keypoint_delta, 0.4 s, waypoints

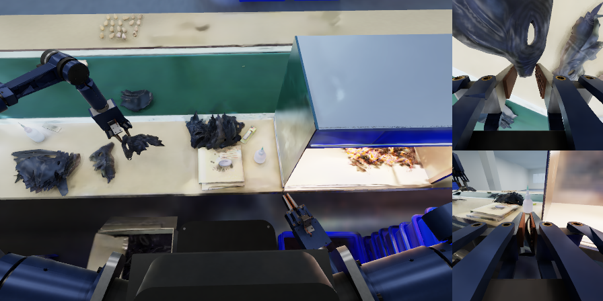R 211 813 232, -39 16 90, 92 1 40, 7. L -392 791 472, 0 100 1, -84 1 -55, 29. Camera 871, 0 89 46, 100 0 0

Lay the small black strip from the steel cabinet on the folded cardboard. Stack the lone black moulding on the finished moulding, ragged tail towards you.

R412503538476496485461495485 L464500503520499524479500475
